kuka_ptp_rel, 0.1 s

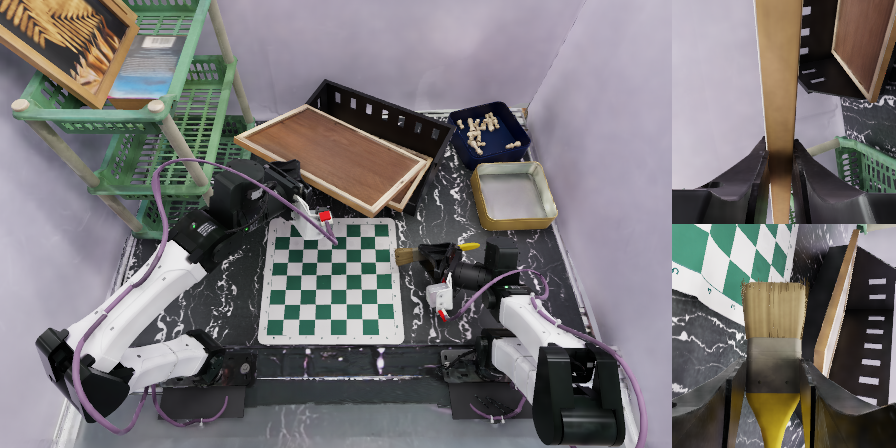R joints -1 55 9 4 -61 -107, 229 -178 85, 37 87 -32, 44 14 89, 37. L joints -38 64 64 -23 3 87, 304 97 323, 70 -62 -36, -31 19 -93, 14. Camera -183 15 948, 50 1 -86, -1 -100 -2

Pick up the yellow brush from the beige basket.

R: GRIP(0.0)
L: PTP_REL {A1 0.15, A2 -0.17, A3 -0.35, A4 -0.01, A5 0.32, A6 -0.18}
L: GRIP(0.0)
